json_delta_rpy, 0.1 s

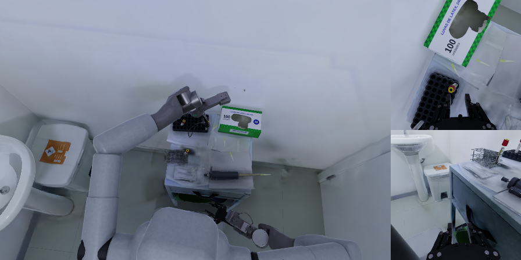R 195 -97 -43, 41 85 -34, 90 -43 0, 30. L 563 -39 119, 15 -31 -94, -90 -44 0, 29. Camera 55 -23 1147, 41 3 -91, 11 -99 2

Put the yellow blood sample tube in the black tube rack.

{"right": {"grip": 0.42}, "left": {"position": {"x": -13.7, "y": 6.7, "z": -2.5}, "rotation": {"roll": 0.8, "pitch": -0.2, "yaw": -0.7}, "grip": 0.43}}
